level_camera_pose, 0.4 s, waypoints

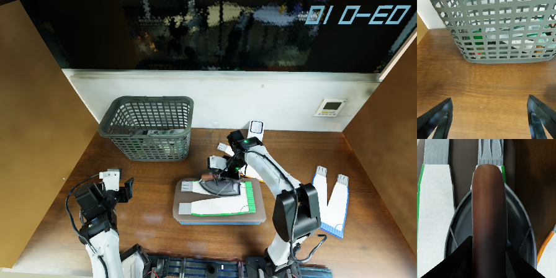R 38 696 374, -48 87 -2, -1 2 100, 29. L -359 645 332, -7 47 88, 100 9 3, 74. Camera 862, -1 76 65, 100 2 0
R510674343452587498499502600029 L410661333493547588600509503074

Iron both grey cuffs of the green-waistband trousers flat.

R510678343452588498500503600000 L410661333493547588600509503072
